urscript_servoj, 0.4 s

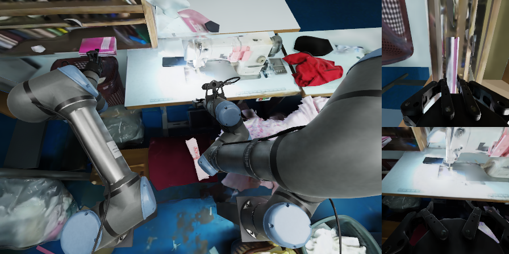R joints -46 -110 -140 19 67 25, 529 -104 120, 68 12 -72, 18 -98 0, 87. L joints -60 -159 -81 56 61 -88, 850 481 110, 100 2 -7, 7 0 100, 24. Camera 79 -1 810, 40 -3 -92, -3 -100 2
servoj([-0.8039, -1.9181, -2.4429, 0.3241, 1.1774, 0.4380]) # right
rq_move(2) # right
servoj([-1.0433, -2.7815, -1.4142, 0.9740, 1.0649, -1.5405]) # left
rq_move(184) # left

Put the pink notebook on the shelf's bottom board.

rq_move(1) # right
servoj([-1.0640, -2.9385, -1.0453, 0.7592, 1.0855, -1.5429]) # left
rq_move(255) # left
